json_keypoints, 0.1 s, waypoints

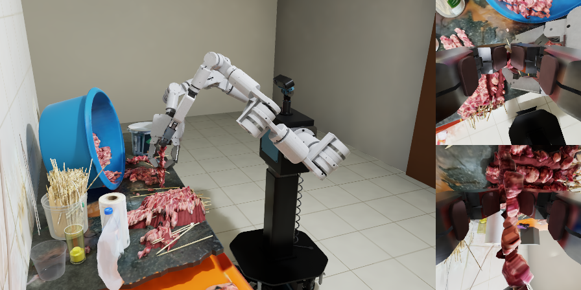R 677 105 922, 28 65 -70, -92 39 0, 18. L 667 104 1040, 49 -15 -86, -30 -95 -1, 13. Base. Head 0 26. Camera 883 1755 1640, -26 -90 -34, -96 28 0
{"right": {"points": [642.6, 27.0, 1006.1, 694.3, 97.7, 921.8, 658.9, 112.9, 921.6]}, "left": {"points": [608.3, 121.8, 1143.6, 662.1, 88.2, 1040.3, 672.0, 120.2, 1040.6]}, "base": [0.0, 0.0, 0.000], "head": [0.000, 0.459]}

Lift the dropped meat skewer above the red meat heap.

{"right": {"points": [641.3, 26.4, 1004.7, 692.8, 97.5, 920.8, 658.7, 112.0, 920.4]}, "left": {"points": [609.1, 121.6, 1139.1, 662.6, 89.4, 1035.4, 672.0, 120.4, 1035.7]}}
